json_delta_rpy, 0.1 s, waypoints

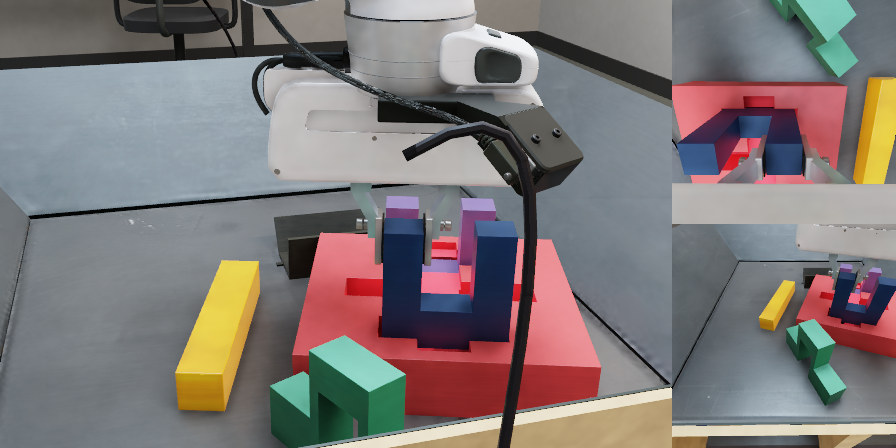R 629 -174 120, 0 0 -100, -95 33 0, 30. Camera 430 -727 390, 23 89 -39, 97 -25 0

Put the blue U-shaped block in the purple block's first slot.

{"arm": {"position": {"x": -0.1, "y": 0.0, "z": -14.6}, "rotation": {"roll": -0.1, "pitch": 0.2, "yaw": 0.4}, "grip": 0.00}}
